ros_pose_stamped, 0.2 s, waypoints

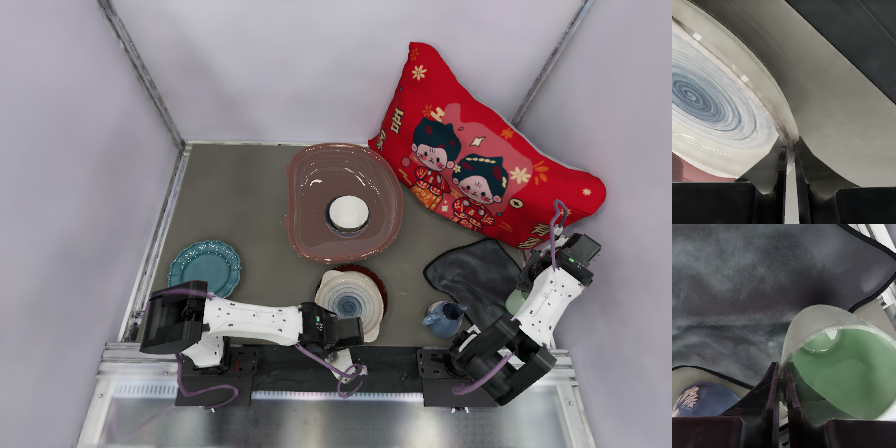R 173 -470 131, 38 -23 -90, -57 -82 -3, 5. L 84 38 58, 20 -18 -96, -61 75 -26, 5. Camera -141 22 977, 50 -1 -87, 1 -100 2
right_pose: {position: {x: 0.1732, y: -0.4696, z: 0.1312}, orientation: {x: 0.927, y: -0.296, z: 0.221, w: 0.056}}
right_gripper: {position: 0.0049}
left_pose: {position: {x: 0.0840, y: 0.0383, z: 0.0581}, orientation: {x: -0.334, y: 0.933, z: -0.118, w: 0.067}}
left_gripper: {position: 0.0051}

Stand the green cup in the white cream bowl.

right_pose: {position: {x: 0.1776, y: -0.4758, z: 0.1462}, orientation: {x: 0.923, y: -0.298, z: 0.236, w: 0.067}}
right_gripper: {position: 0.0000}
left_pose: {position: {x: 0.0867, y: 0.0223, z: 0.0866}, orientation: {x: -0.339, y: 0.923, z: -0.167, w: 0.071}}
left_gripper: {position: 0.0000}
